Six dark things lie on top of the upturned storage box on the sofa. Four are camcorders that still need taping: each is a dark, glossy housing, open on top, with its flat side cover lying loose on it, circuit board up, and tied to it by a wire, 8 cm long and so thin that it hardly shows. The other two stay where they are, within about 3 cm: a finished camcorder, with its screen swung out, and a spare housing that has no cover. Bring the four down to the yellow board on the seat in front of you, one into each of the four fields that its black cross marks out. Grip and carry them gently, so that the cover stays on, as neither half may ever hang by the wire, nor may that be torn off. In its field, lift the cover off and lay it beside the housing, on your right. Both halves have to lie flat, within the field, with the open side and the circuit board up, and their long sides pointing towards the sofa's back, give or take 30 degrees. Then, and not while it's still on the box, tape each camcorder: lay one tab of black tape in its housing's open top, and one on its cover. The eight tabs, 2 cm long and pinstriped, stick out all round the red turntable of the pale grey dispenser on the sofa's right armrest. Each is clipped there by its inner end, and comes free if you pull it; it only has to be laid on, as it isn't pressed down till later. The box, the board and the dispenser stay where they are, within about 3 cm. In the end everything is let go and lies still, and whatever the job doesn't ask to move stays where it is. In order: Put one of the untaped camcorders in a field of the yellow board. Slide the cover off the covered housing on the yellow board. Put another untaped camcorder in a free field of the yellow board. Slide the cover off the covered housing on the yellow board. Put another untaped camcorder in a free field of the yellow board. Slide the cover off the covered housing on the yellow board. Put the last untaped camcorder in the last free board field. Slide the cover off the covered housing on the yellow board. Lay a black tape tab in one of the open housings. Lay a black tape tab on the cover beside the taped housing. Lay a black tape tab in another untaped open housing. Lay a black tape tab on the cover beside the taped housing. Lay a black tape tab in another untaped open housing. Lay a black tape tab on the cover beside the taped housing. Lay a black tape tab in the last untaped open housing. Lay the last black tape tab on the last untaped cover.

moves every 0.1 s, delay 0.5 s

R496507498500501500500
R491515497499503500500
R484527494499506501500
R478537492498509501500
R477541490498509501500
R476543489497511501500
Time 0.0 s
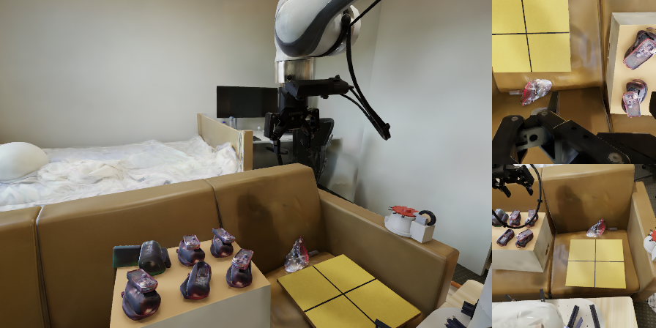C516 R530536404505600506409507460085e599441309

R475543490497512501500
R475543490497512502500
R480532493498510502500
R481532492497510502500
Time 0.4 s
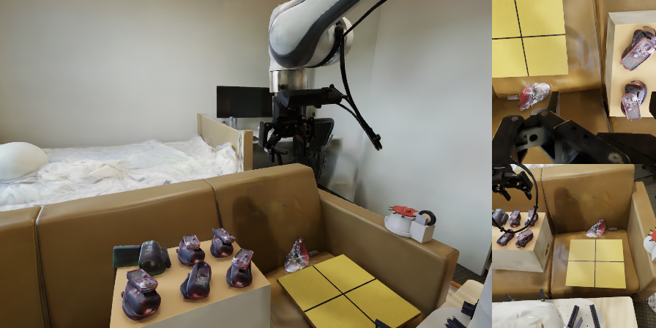C516 R525544402505600504407506465085e596441312

R480533491497511501500
R477538490497512501500
R480531492498510501500
R479533492497510502500
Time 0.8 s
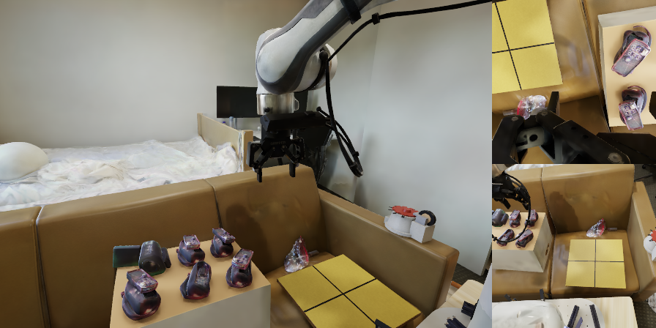C516 R518556399505600501403505474085e591442319

R478534493497511502500
R475537492497513502500
R479529494497510501500
R477531493497510501500
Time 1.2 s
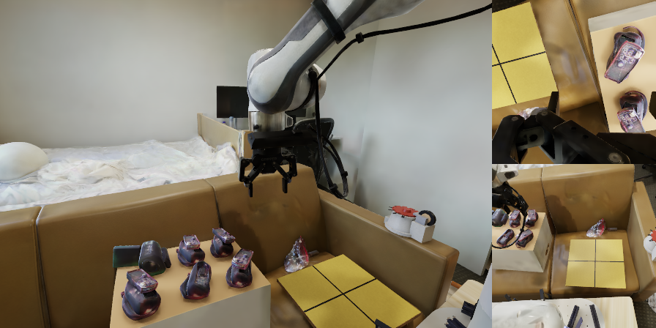C516 R513566396504600498401504484085e586443325

R476531494497510501500
R475532494498510501500
R477530495498509501500
R483521497498507501500
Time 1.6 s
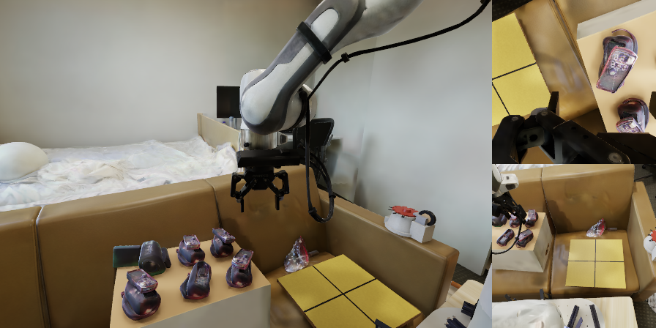C516 R508577394503600495400502493085e581445332

R486517499499506501500
R488513500499505501500
R488512499499505500500
R489511498499504500500
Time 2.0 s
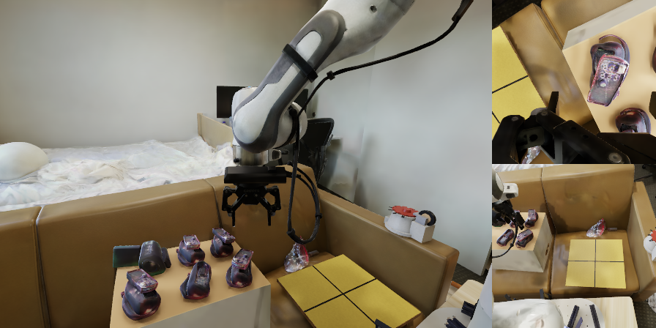C516 R502586391501600493400501502085e576448338

R490510499499504500500
R491509500500503500500
R491509500500503500500
R492508500500503500500
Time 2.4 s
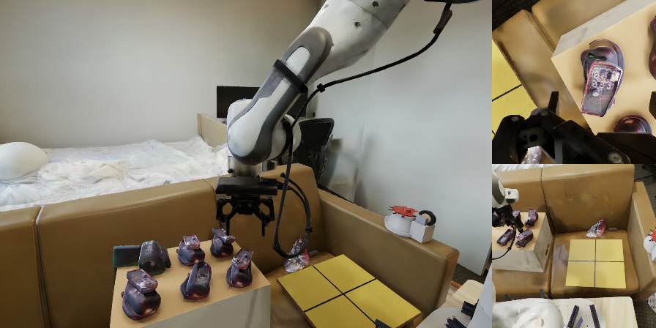C516 R499591391501600492400501506085e573451342

R493507500
R495505501
R496503502
R497501503
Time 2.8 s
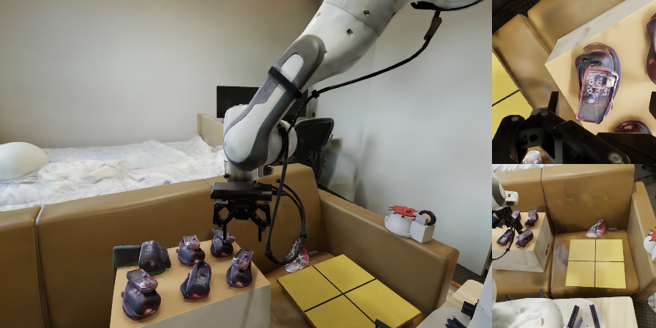C516 R497594390500600491400501508085e571452344

R498500503
R499500503
R499500502
R499500502
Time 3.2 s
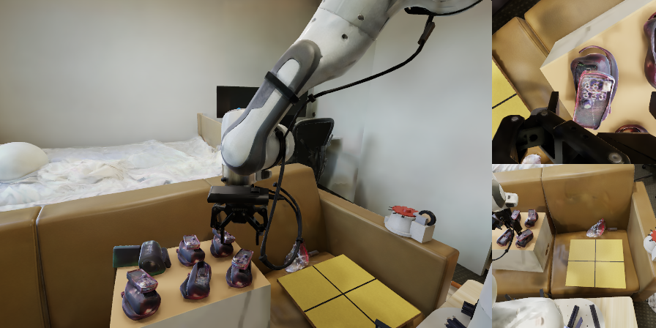C516 R496596389500600490400501509085e569453345

R500500502
hold
hold
hold
hold
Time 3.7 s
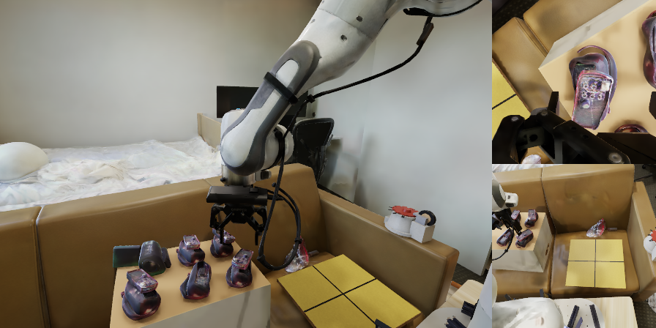C516 R495595389500600490401501510085e569453345

hold
hold
R499508495
R499515491501500500500
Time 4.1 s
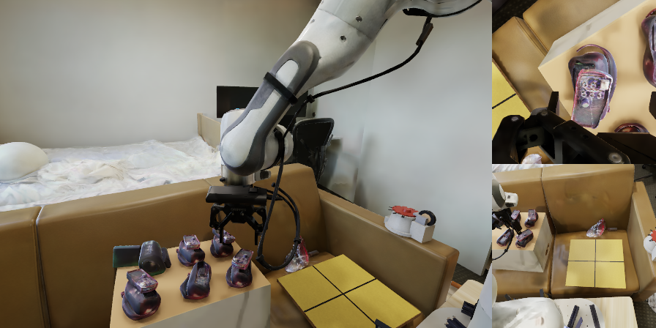C516 R495595390500600491401501511085e569454345

R499529487502501500500
R501540484503501499500
R503544484
R504541487
R504535492
R504527497
R503521499
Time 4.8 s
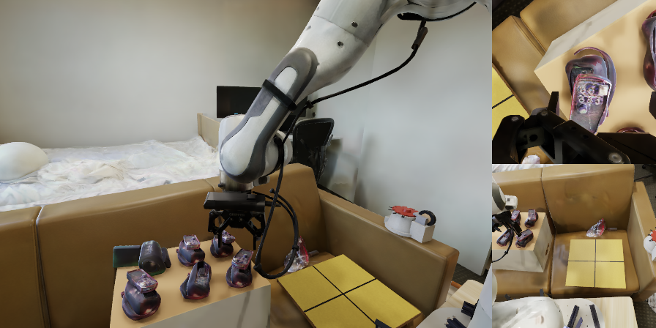C516 R494601388500600493401501511085e566456347

R502516500
R500512500
R500510500
R499509500
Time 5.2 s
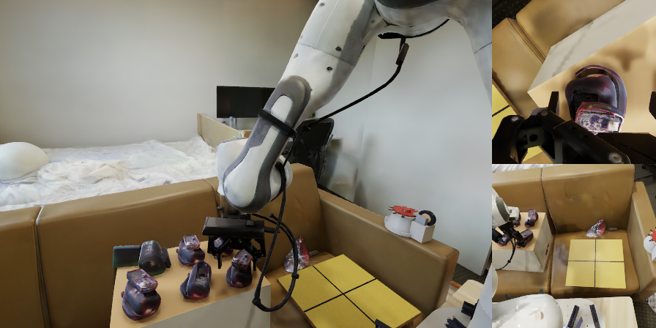C516 R495613384501600494401502511085e560460350

R500509500
R500510500
R500508500
R500505500
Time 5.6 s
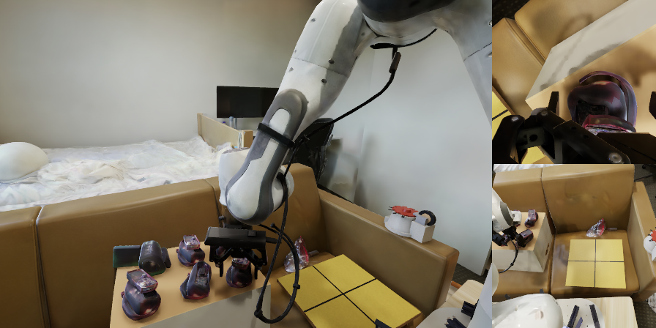C516 R495618384501600494401502511085e558463352

R500502501
hold
hold
hold
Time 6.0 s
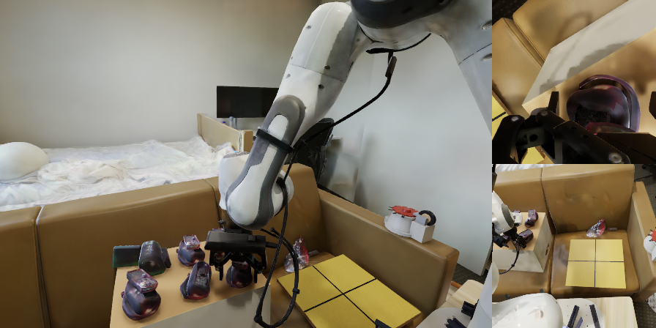C516 R495621384501600494401502511085e557465353

hold
hold
R501499500500500500460
R501499500500500500460
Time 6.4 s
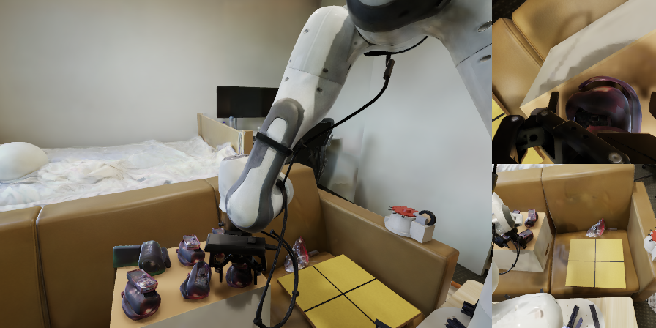C516 R495621384501600494401502511085e556465354

R501499500500500500460
R501499499500500500460
R501499499500500500460
R501499499500500500460
R501493500500500500460
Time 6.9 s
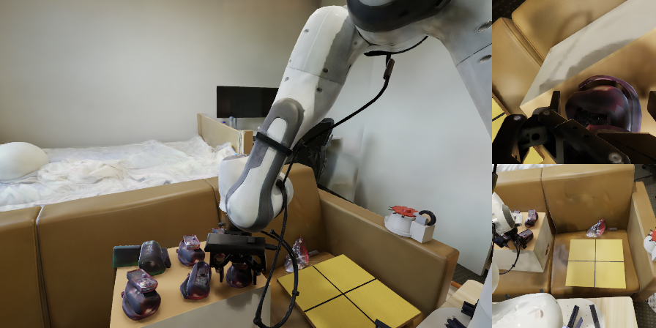C516 R495621384501600494401502511073e556465354

R501487500
R500471501
R501456502
R504444501
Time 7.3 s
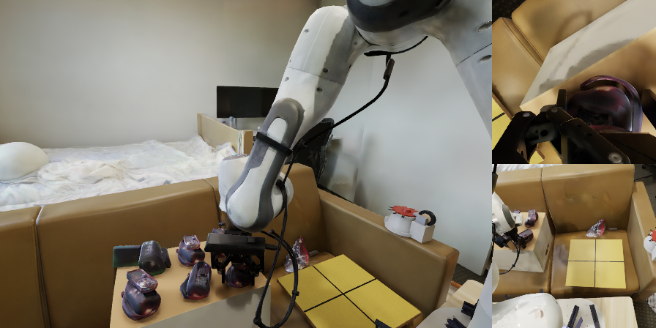C516 R495621384501600494401502511073e556465353

R507436500
R520442500499499499490
R531451500498497499490
R544467500498496500490
R552479501498495500490
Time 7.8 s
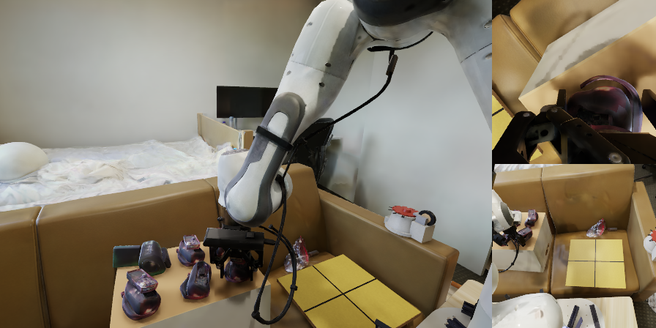C516 R494615386500600495401501511073e559462351

R554487501498495500490
R553491502499495500490
R551492503499495501490
R550493505500495502490
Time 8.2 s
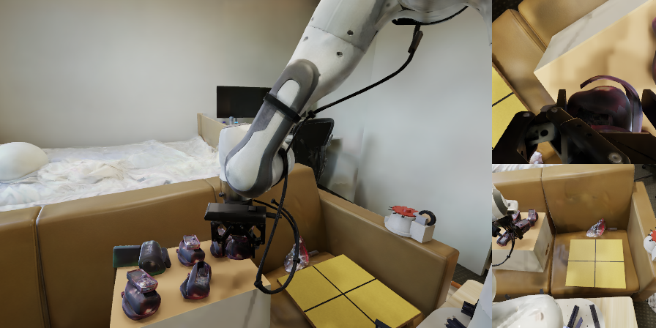C516 R498601389501600497401501511073e567455346

R538492503500496503490
R539492504501496503490
R540492505501496503490
R545492506501495502490
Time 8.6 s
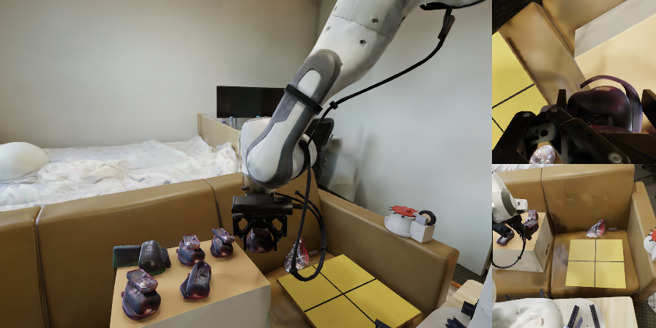C516 R513600392503600496400503507073e574451343

R537492505501496502490
R538493505501496502490
R540494506502496503490
R545495507502495503490
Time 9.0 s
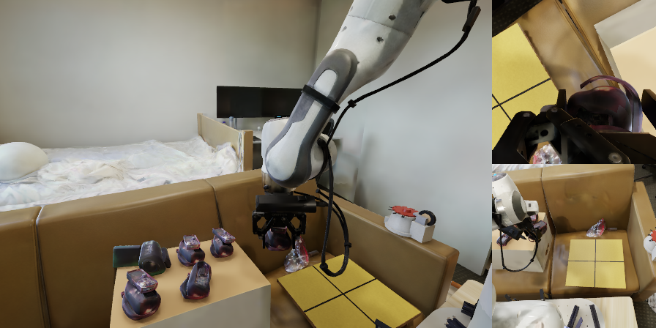C516 R525600394503600496400503504073e578449342

R537495506501496503490
R538496506501496502490
R539498507502495502490
R543500508502494502490
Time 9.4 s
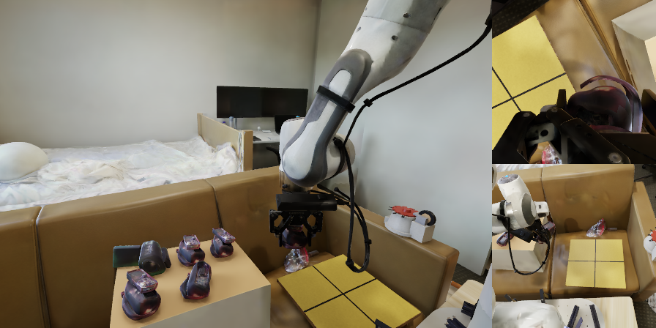C516 R537601397503600497400503501073e582447341

R536499506502495502490
R537502506502495502490
R538504507502495502490
R543508508502494502490
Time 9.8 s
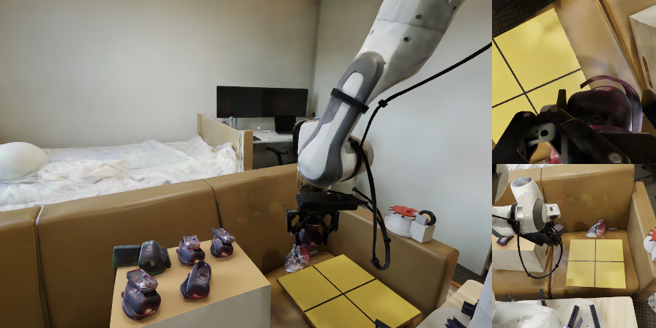C516 R550602400502600498400502497073e586447341

R535507507502495501490
R535512507502495501490
R535516507502494501490
R540520508502494501490
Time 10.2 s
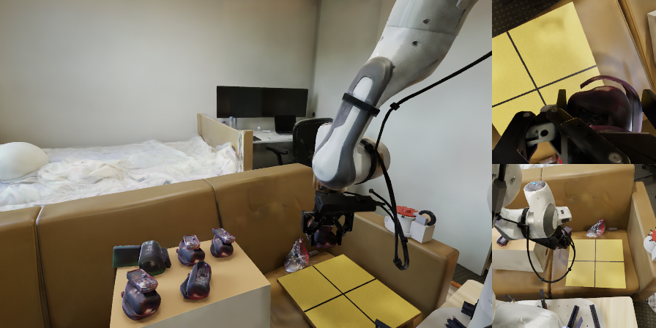C516 R560604402501600499400501494073e588447342

R534518507501495501490
R535521508501495501490
R534524508501494501490
R537527509502494501490
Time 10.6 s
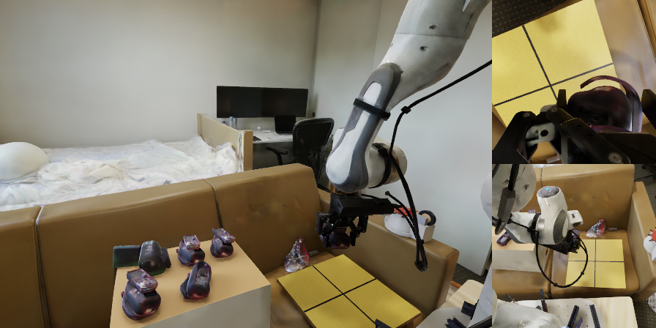C516 R570606404500600500400500491073e590447345

R530523509502495501490
R530526509501494500490
R530529511501494500490
R533533512502494500490
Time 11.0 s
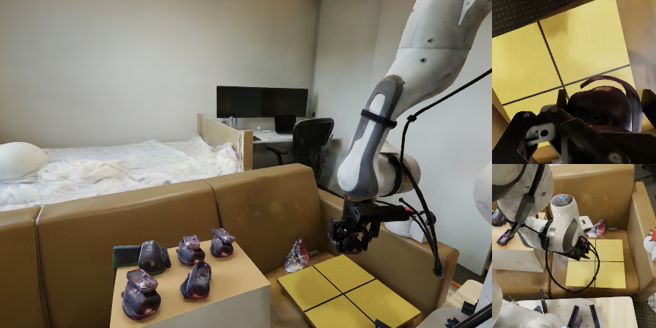C516 R581612406500600501401500487073e593450351

R528529511502495501490
R529532510501495501490
R529535510501494501490
R530539511502494501490
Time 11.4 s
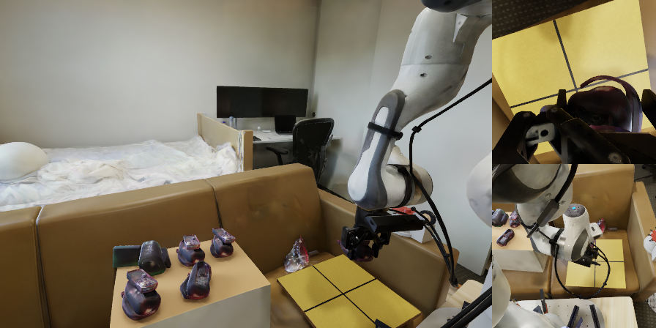C516 R590619406500600502401500484073e596455359

R524533509502495500490
R524536508502495500490
R524538508502494500490
R527542509502494501490
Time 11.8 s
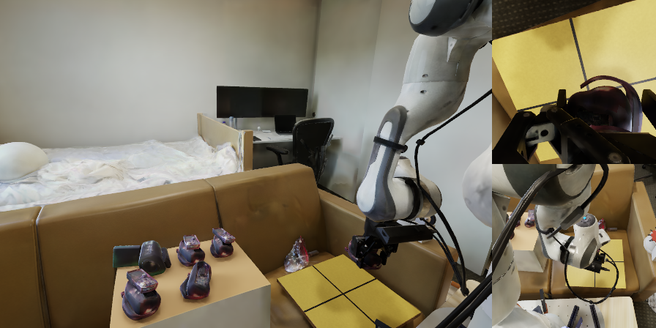C516 R598627408499600503402500480073e600461368

R523535508502495501490
R523539507502495501490
R522541507502495500490
R522546507502495500490
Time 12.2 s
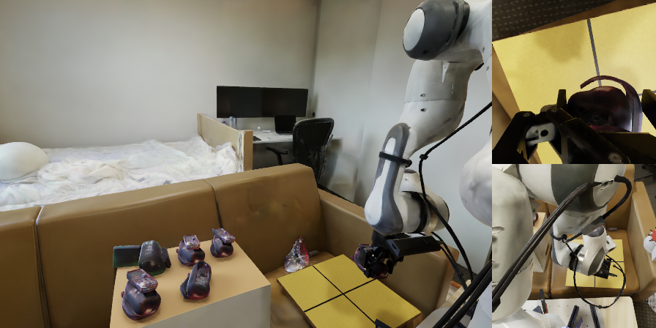C516 R605637409499600504403500477073e605470376

R517537507502496500490
R513539506502496500490
R509539506502496500490
R507538506502496500490
